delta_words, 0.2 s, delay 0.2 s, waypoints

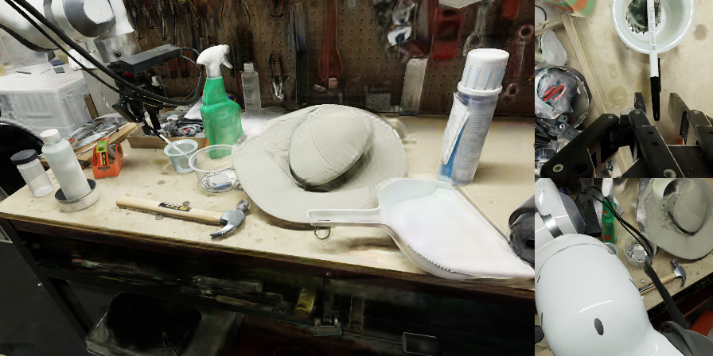R -317 338 759, 14 99 -8, -51 0 -86, 29. Camera 437, -5 56 83, 100 8 0

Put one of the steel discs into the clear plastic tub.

R right 2 up 23 near 53 tipaway 2 cw 16 tipleft 1 close 1
